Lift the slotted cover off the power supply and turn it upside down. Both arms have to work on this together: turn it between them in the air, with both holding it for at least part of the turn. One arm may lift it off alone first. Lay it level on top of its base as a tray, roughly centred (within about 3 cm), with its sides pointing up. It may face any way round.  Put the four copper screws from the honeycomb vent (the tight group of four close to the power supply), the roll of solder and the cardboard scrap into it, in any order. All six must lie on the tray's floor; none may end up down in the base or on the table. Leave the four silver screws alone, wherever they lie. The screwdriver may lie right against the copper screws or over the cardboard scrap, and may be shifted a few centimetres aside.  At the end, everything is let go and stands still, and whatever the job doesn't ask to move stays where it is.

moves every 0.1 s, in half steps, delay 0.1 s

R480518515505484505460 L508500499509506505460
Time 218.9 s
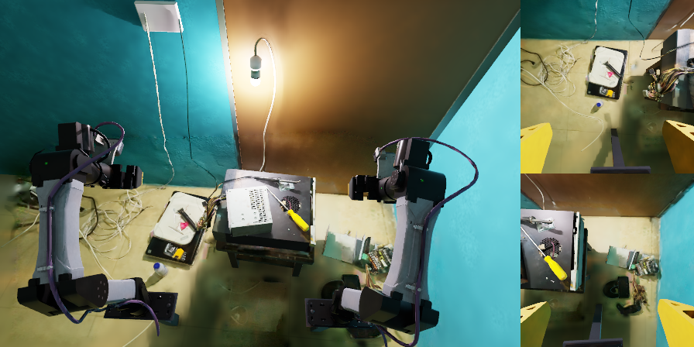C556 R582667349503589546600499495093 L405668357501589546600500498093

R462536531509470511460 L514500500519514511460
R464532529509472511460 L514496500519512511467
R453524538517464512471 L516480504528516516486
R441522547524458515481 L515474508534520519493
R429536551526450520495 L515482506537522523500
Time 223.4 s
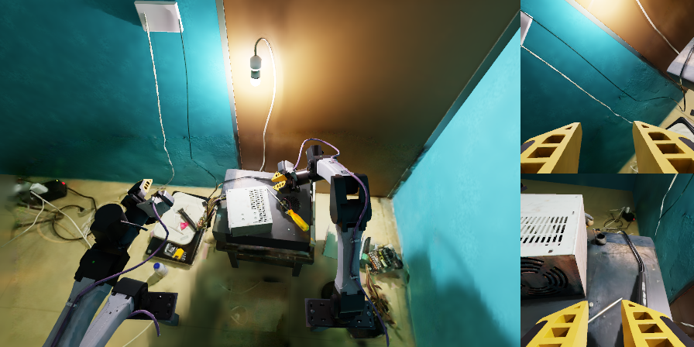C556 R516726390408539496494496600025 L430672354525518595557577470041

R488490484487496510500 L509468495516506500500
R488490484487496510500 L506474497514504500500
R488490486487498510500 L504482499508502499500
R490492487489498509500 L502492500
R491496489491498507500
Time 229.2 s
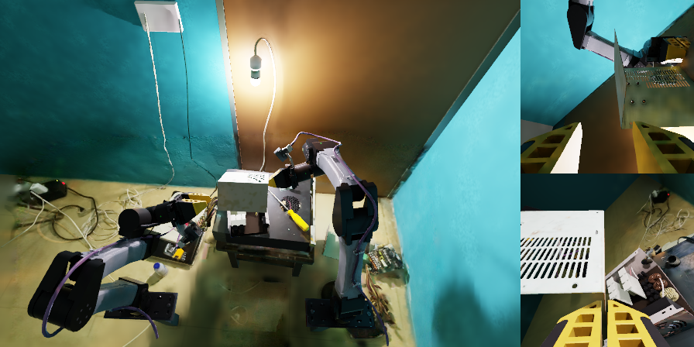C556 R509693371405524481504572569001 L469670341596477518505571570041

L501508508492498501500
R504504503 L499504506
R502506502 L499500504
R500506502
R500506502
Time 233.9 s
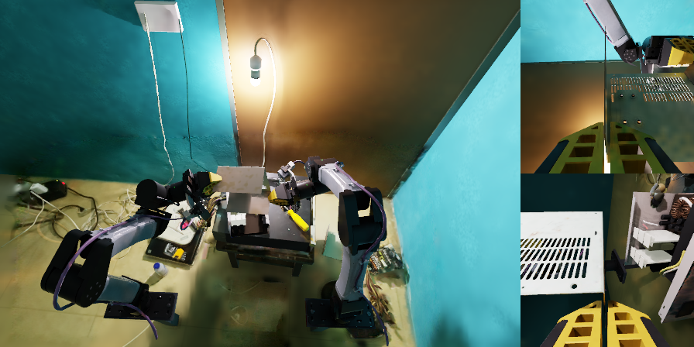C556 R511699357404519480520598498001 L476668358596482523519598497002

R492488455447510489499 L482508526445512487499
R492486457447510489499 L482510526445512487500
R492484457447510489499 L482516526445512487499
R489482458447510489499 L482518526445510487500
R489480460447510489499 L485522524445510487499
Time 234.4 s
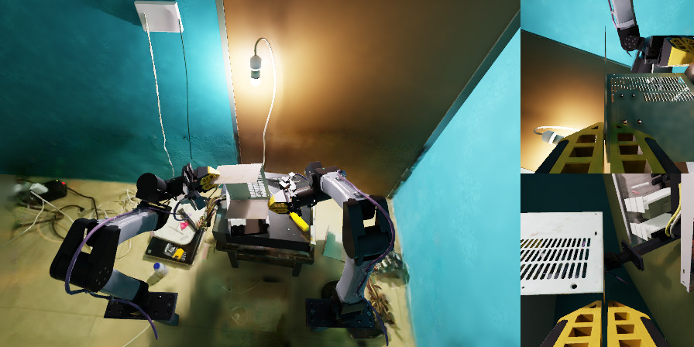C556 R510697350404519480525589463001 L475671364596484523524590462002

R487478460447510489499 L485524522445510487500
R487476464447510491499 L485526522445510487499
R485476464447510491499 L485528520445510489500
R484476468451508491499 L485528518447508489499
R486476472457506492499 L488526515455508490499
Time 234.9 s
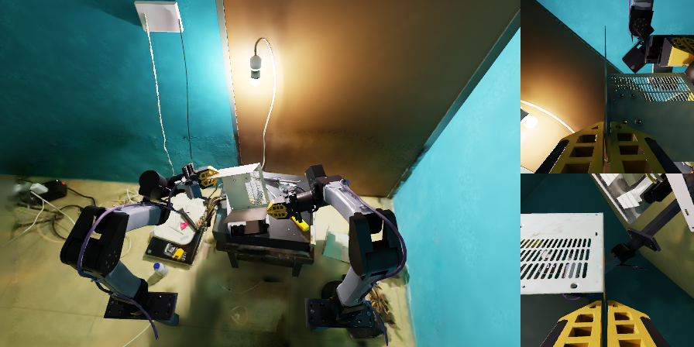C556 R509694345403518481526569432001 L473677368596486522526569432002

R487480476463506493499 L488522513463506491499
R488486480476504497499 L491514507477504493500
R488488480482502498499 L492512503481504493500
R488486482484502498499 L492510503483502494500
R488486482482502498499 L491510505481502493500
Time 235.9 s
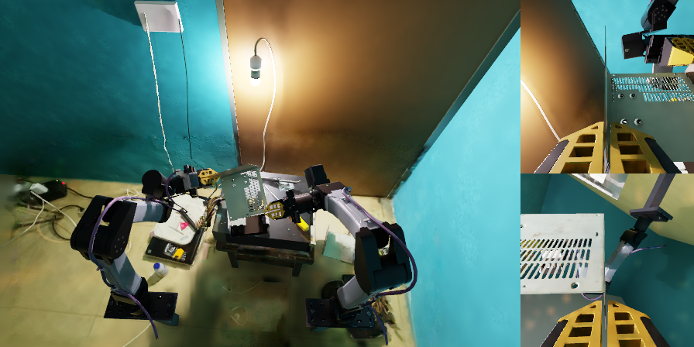C556 R507690342403516481524542412001 L472684371597488522525541412002

R493494489506498501500 L492492499504498497499
R493496489506498501500 L492492499506498497500
R495496489508498501499 L492492499506498497500
R495498491506498501499 L494494499
R497498492 L496496499
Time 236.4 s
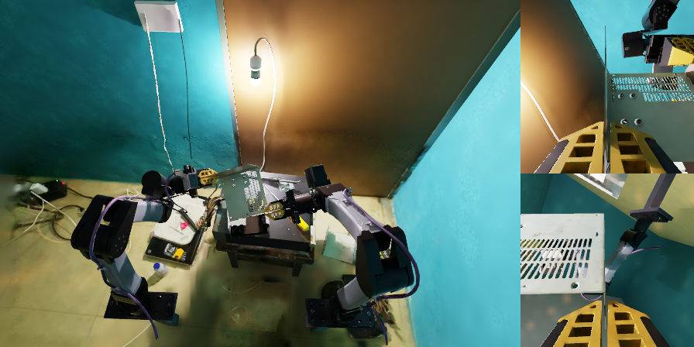C556 R507690342403518482524543413001 L472683371597487521525543413002

R497500494
R497500494
R499500494
R499500494
R499500494
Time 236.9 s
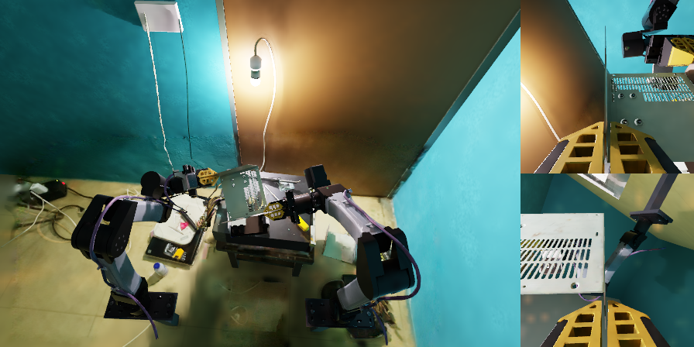C556 R507689341403518482524545414001 L472683371597486521525544414002

R499500494
R501500496
hold
hold
L499502504
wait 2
L499502504
L499502504
L499502504
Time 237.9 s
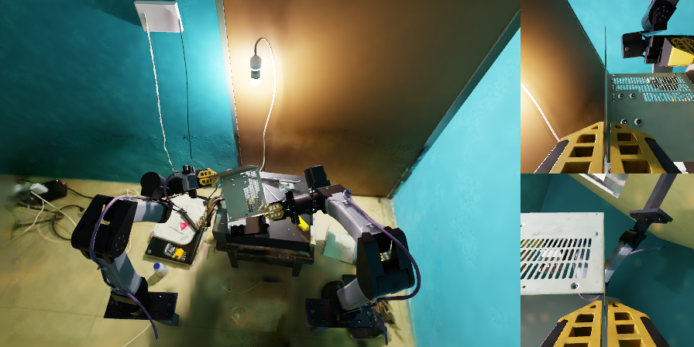C556 R507689341403517481525545414001 L472683370597486520524544413002

L499502504
L499502504
L499500504
R500498502500500502524 L499500506
R500500502500500502524 L499500506
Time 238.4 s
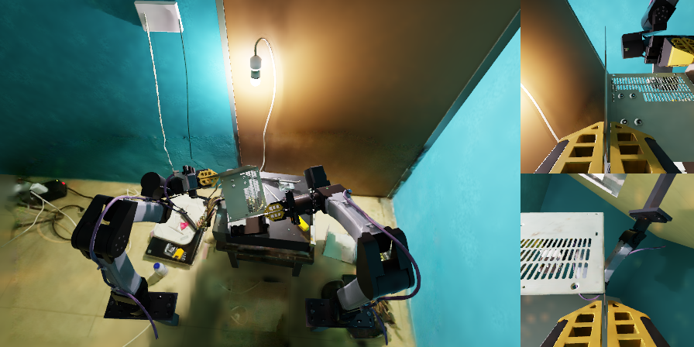C556 R507689340403516480525545414007 L472683371597486521525543413002

R499504504500502498517
R506514515501508492500 L501504496
R506514515501508490500 L501504496
R506514515501508490500 L501504494
R516512514501506490500 L501504494
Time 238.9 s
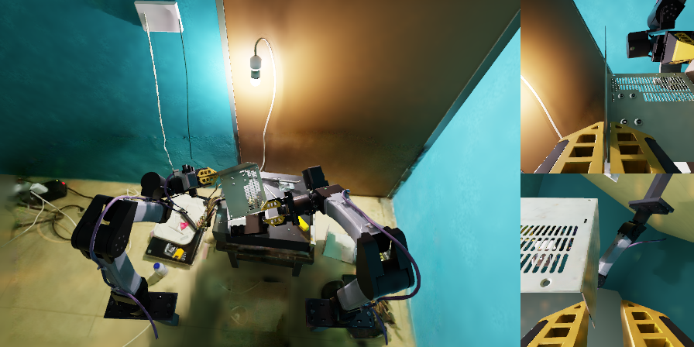C556 R506688339403513478526544414024 L472683372596486523527542414002

R526510516501506492500 L501502494
R536504517501504494500 L501502494
R536500515 L501502496
R537498507 L504506497495504507500
R538496499 L506512499488504513500
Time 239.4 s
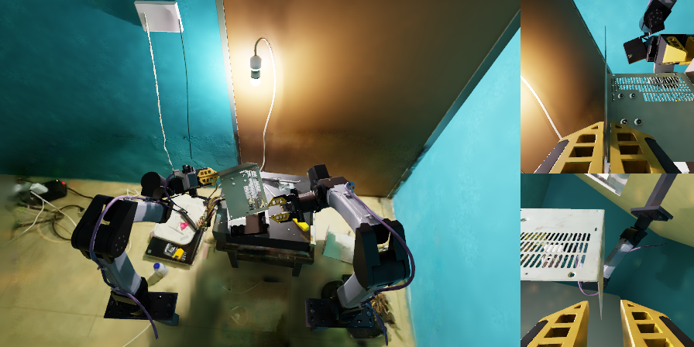C556 R511688343403515481524546414024 L472684372596487523527541413002

R539496497501496494500 L508512499486504514500
R539494497505496493500 L511500495488506515500
R541498497514492486519 L513490494492506515500
R542504500523490479519 L515488496492508515500
R542514506530484474510 L515488494492508517500
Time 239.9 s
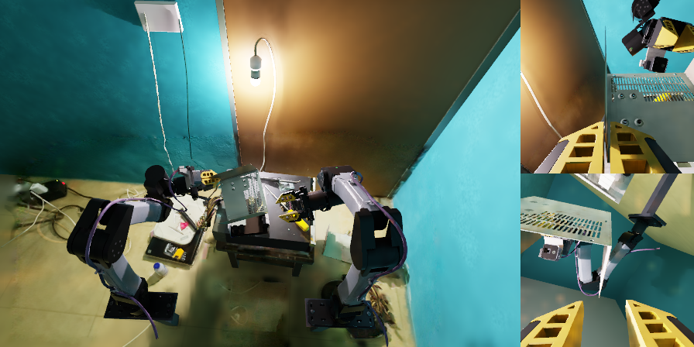C556 R518688344404521482527552419043 L472690373597500525524529407002

R540522505532480470500 L515492492490510517500
R534532504533476466500 L517494490490510517500
R532538504531472466500 L518494488488510515500
R529544506529468466500 L520494488488510515500
R527548508529466466500 L518492488488510517500
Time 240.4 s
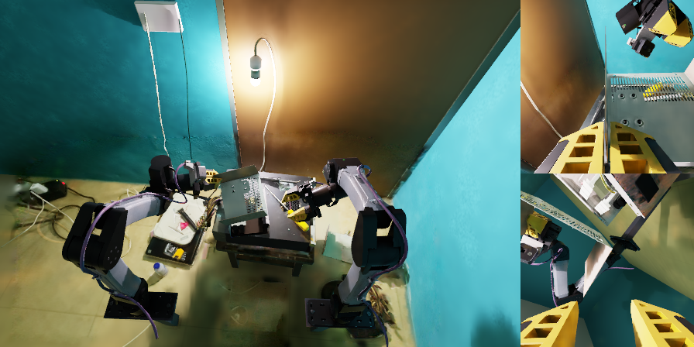C556 R524692347412542479545564438043 L474694375596514522520517403002

R526548503527462467500 L520488488488510517499
R524546503527460467500 L518488486488512517499
R522544505529458467500 L520492485486512516499
R522544503527456467500 L520498483482512516499
R526542503527456467500 L520504483478514517500
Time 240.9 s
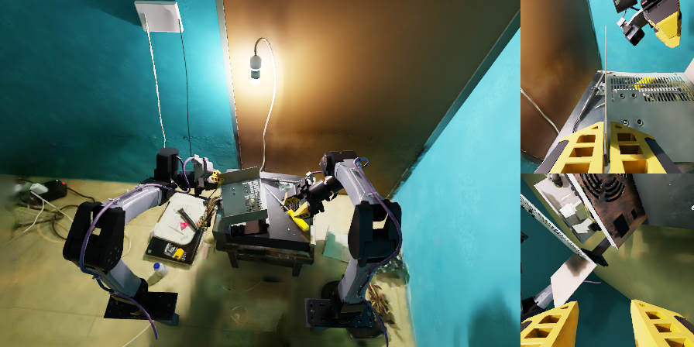C556 R527700349426562473567564462043 L475696376594528519518507402002

R527544508529456467500 L520512485475514519499
R527544508529456466500 L518512484480514512499
R527546510529456466500 L513510480487512506499
R526548518533454466500 L511500475492512499499
R525550522533454466500 L515488480499512496499
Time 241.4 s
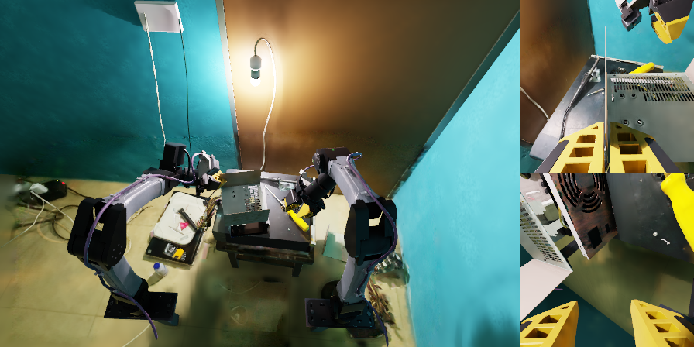C556 R531707349446578470583554490043 L476700376591540515517496402002

R525550526535456466500 L516482484501514492499
R525550527535456466500 L516480484503514492500
R527550528535456466500 L516480486503512492499
R529550526533456466500 L512482487503510492499
R531550522533456466500 L510486489501508492499
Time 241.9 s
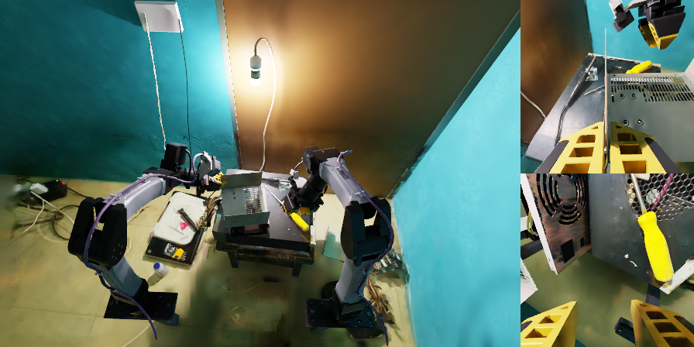C556 R533714353467591476590538521043 L477699375591540512515497401002

R531546524533456466500 L505488493501506494499
R525532522526466473500 L503490496
R523522523527468475500 L502494500
R523520523527470475500
R522520519525470477500
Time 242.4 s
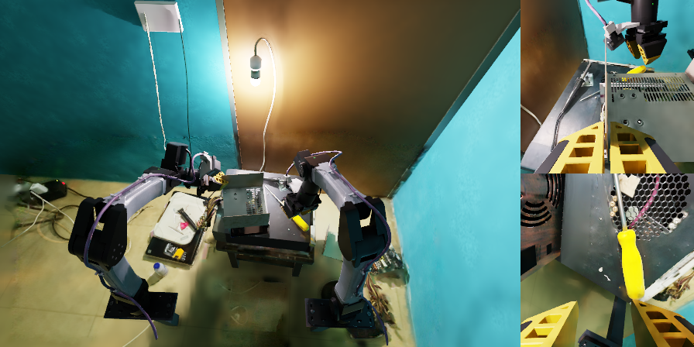C556 R537722355484597484588522542043 L478698374592537509511497401002

R518508519523476481500
R515504520522478483500
R515504520522478483500
R516508518523478481500
R516508518523476481500
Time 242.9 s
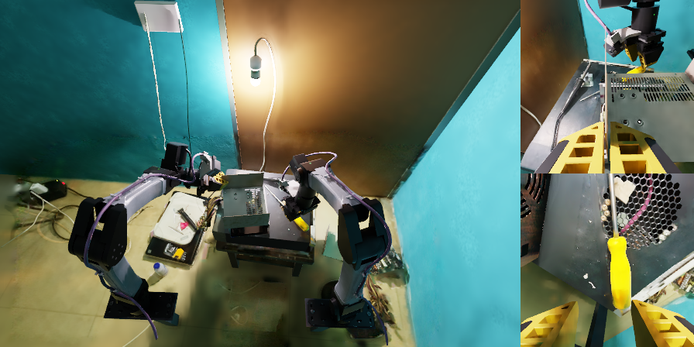C556 R538725356492599491583512554043 L478698374592537509511497401002

R514504518520480483500
R510496517516486488500
R510492517513490490500
R508492513511492491500
R509490511509494493500
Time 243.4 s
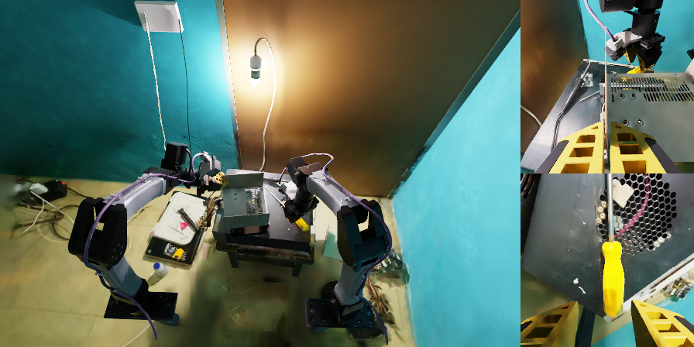C556 R539727357497600495580505559043 L478698374592537509511497401002

R507490509509494493500
R505492507507496495500
R503494504504496497500
hold
hold
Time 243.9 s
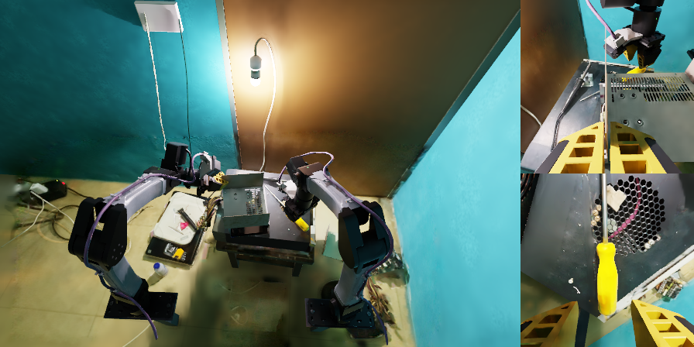C556 R540726358499600499579501562043 L478698374592537509511497401002

hold
hold
hold
R499514506502502500500 L502506500
R499526510506500503500 L504514501
R501542506 L506520501500500498499
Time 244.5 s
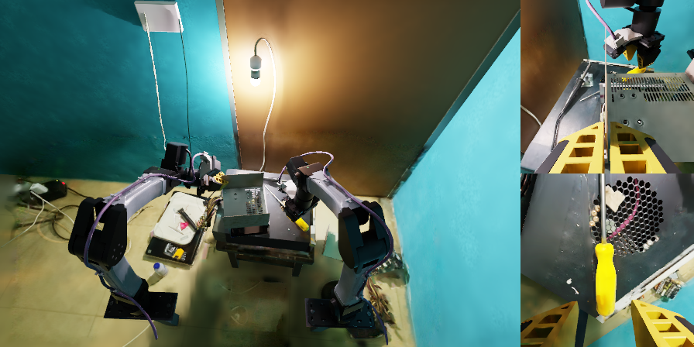C556 R540727359499600500579500562043 L478698374592537509511497401002

R504550503502502500500 L508526501
R504550501 L506532499
R504550501498502500500 L505536493
R504542499 L503536492496498499500
R504532499 L501536492
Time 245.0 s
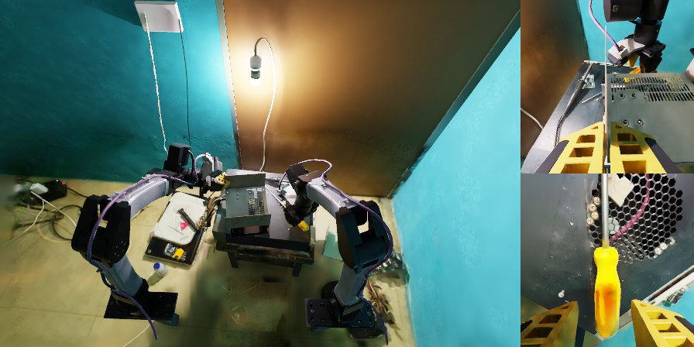C556 R540734357499600501578500562043 L480700375593536510510499401002

R506528497494502497475 L501534494
R506524497492502497475 L499534494
R506522497492502497487 L499536494
R504522497492502499500 L497536494
R508518499492502499500 L497532494494498501500
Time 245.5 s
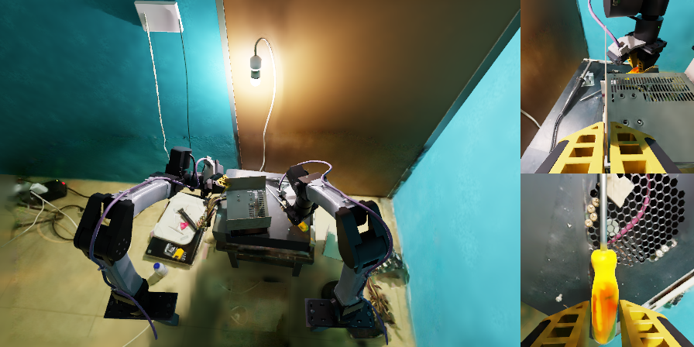C556 R540734357499600502578499562021 L480704375593535510510500401002

R512514502492502499500 L497524494494498501500
R517514508492502499500 L497520492
R524514513492502499500 L497518492
R532514518492502499500 L497518492494498501540
R534512521494502499500 L497518492494498501540
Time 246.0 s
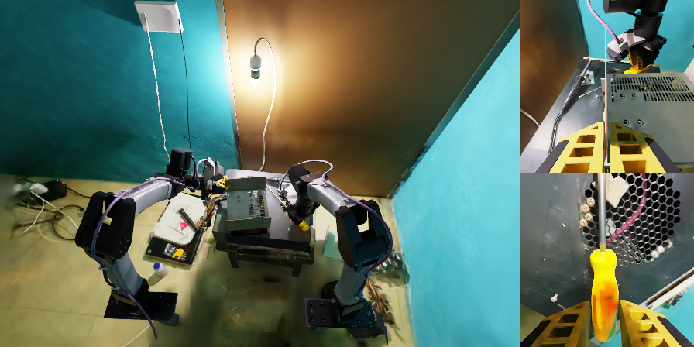C556 R542734359499600502578500563021 L480705375593535510511500401016

R528516518494502497500 L488512484494500501529
R522522513494502497500 L479506479496502501506
R517522510492502497500 L466494479
R515522508492502497500 L459486476500504502500
R513522506494502497500 L440478478
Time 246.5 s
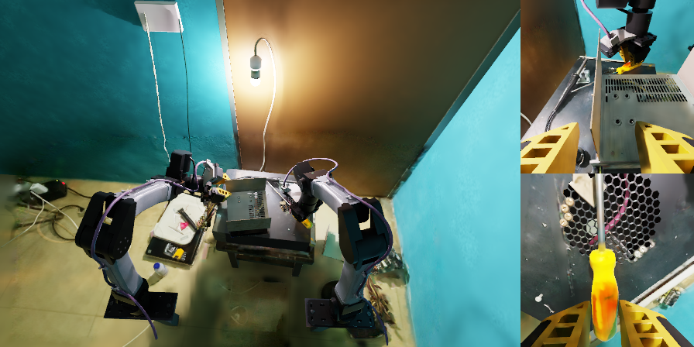C556 R544734361498600502578500563021 L479706373594534508510497401045

R514522504494502497500 L432470477
R512522504494504497523 L423462486506494503500
R512522502492504497523 L416456497508488503500
R510514503494502497513 L427456500510486503500
R501480504 L423462504510482503500
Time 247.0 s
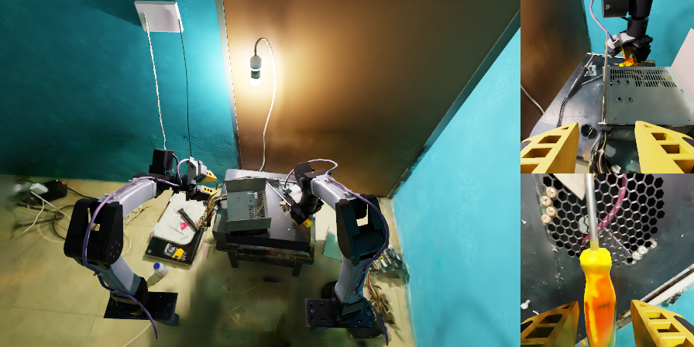C556 R546739360500600497579501562043 L465701374593534515516499401045

R497452508 L421468506508480503500
R497438506 L414474507506478503500
R492440501502506502500 L411478504504476503500
R489444494500512500500 L411482500504476503500
R485448492500518500500 L409484500504474503500
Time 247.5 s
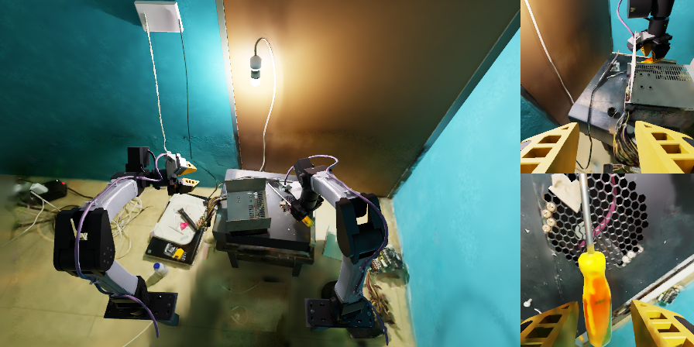C556 R546734363500600499579501561043 L449696379589533532532505406045

R487454492500516500500 L438486494502482502500
R474464495500528502469 L467492488500492502500
R460472499500540502469 L492494485
R447478503500550502483 L496496483
R443486504498556502500 L498496484
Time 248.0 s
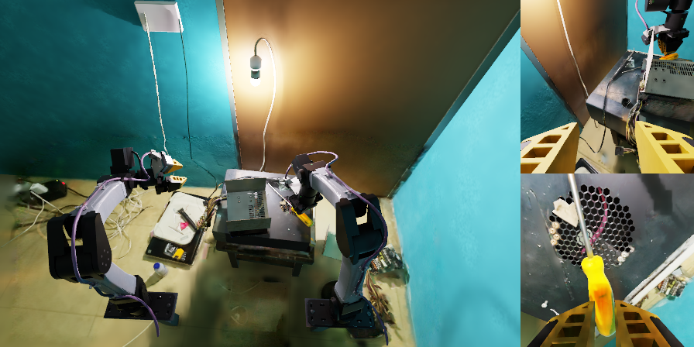C556 R542730366500600502588500547012 L441695381586532539540506408045

R445498501494560501500 L498496484
R448502497492562501500 L498496484
R446500499494562501500 L498500488
R446498499494558499500 L497502494
R458496494494546499500 L496506497
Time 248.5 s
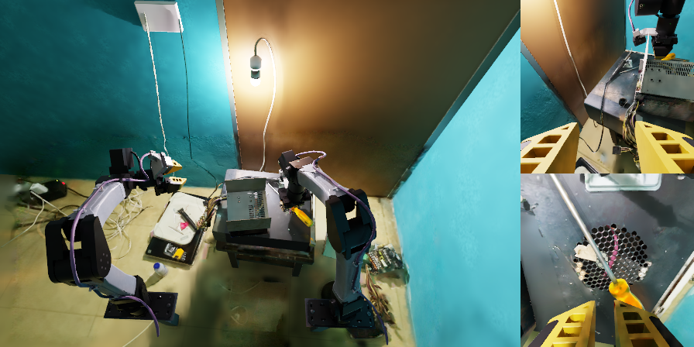C556 R532731369499600502599500516012 L441694378586533539539506408045

R469504490494536499500 L496504499
R480512487492528499500 L496502501
R481514487494522499500
R483514490494514499500
R483512492498508500500
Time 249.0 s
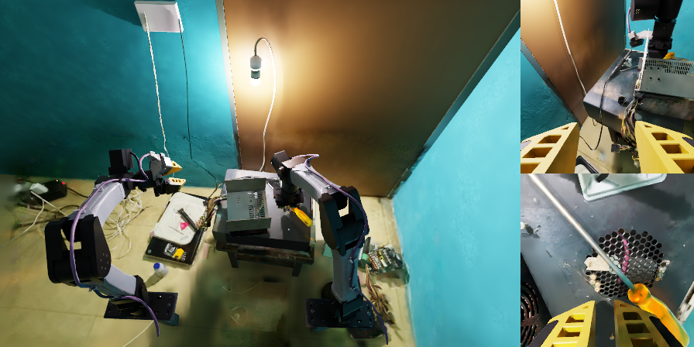C556 R529734369500600500600500500012 L441694378586533539539505408045

R485512494
R485516494
R487520492
R489520490
R490518487
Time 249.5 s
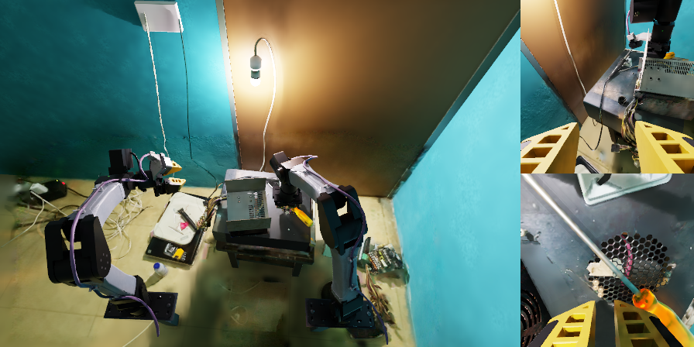C556 R529735370500600501600500499012 L441694378586533539539505408045

R490514487
R490512485
R492512485
R492512485
R494508487
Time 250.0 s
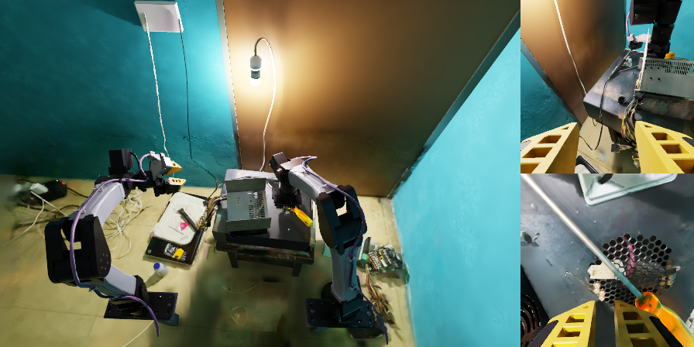C556 R528737370500600500600500499012 L441694378586533539539505408045

R495504491
R499502496
hold
hold
hold
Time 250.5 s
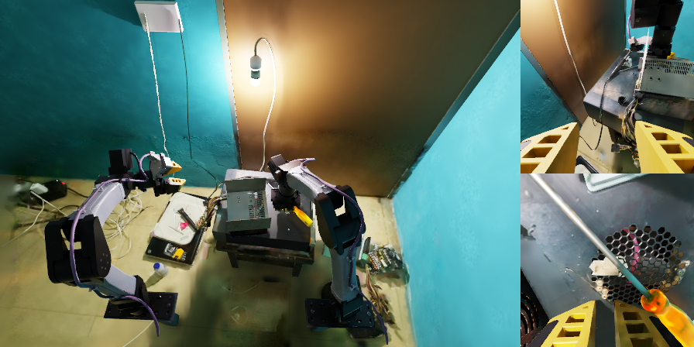C556 R527737368500600499600500498012 L441694378586533539539505408045

hold
R500504498498500500500
R501510496
R501512496496500499500
R501516496
R501516496494500499500
R500512498
R500506498
